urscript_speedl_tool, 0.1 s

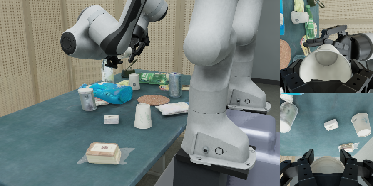R -64 198 1123, -30 72 -63, 90 0 -44, 47. L -77 160 1093, 43 20 88, 9 -98 18, 85. Camera 428, 0 30 95, 100 0 0

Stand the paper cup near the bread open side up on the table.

speedl(in_tool([0.000, 0.000, 0.000, 0.00, 0.00, 0.00]), a=5) # right
rq_move(114) # right
speedl(in_tool([-0.005, -0.002, -0.002, 0.00, 0.00, 0.00]), a=5) # left
rq_move(0) # left
